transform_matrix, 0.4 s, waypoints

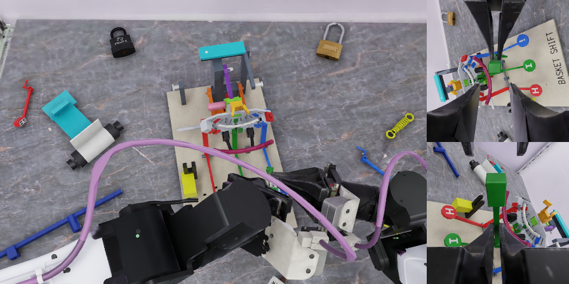R 245 -93 202, 17 99 3, 75 -14 65, 5. L 198 -58 263, 43 -65 -62, -75 13 -65, 33. Camera 5 6 868, 42 1 -91, 0 -100 -1
right matrix: -0.642 0.748 0.166 0.245 0.087 -0.144 0.986 -0.093 0.761 0.648 0.027 0.202; gripper: 0.005
left matrix: -0.507 -0.748 0.429 0.198 -0.746 0.131 -0.653 -0.058 0.432 -0.651 -0.624 0.263; gripper: 0.033

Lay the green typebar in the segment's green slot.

right matrix: -0.641 0.750 0.166 0.245 0.088 -0.143 0.986 -0.093 0.763 0.646 0.026 0.201; gripper: 0.000
left matrix: -0.525 -0.746 0.411 0.216 -0.732 0.149 -0.665 -0.082 0.435 -0.650 -0.624 0.237; gripper: 0.045
